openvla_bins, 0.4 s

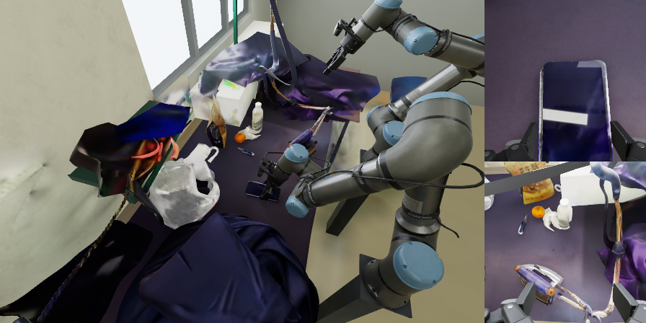R 373 -408 1000, -45 46 77, 36 -70 62, 88. L 98 139 1052, -36 54 76, 29 -71 64, 81. Camera 887, 0 -67 -74

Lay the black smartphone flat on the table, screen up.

128 128 128 128 128 128 255 128 128 128 128 128 128 255
